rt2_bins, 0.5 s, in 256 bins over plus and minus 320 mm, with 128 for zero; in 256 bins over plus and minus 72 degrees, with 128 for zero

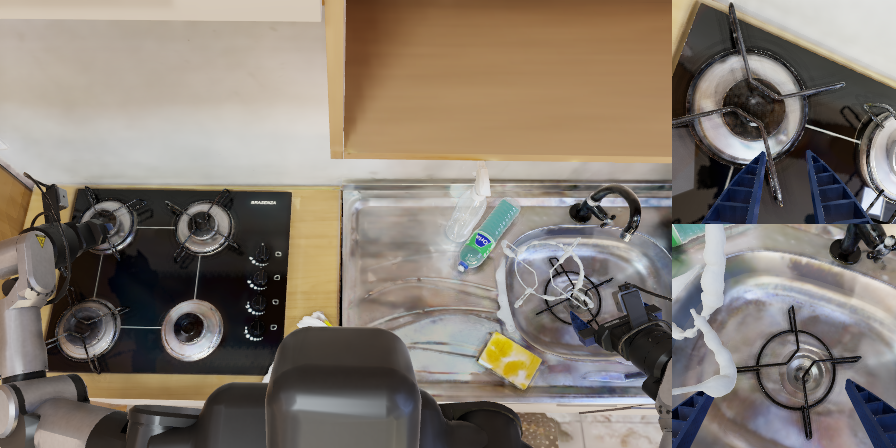R 287 -573 68, 65 16 -74, 33 -94 9, 102. L 450 511 86, 51 -13 -85, 29 -90 31, 33. Camera 23 -27 1203, 37 1 -93, 1 -100 -1

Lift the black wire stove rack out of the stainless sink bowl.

0 121 111 100 114 146 133 0 128 128 128 128 128 128 170
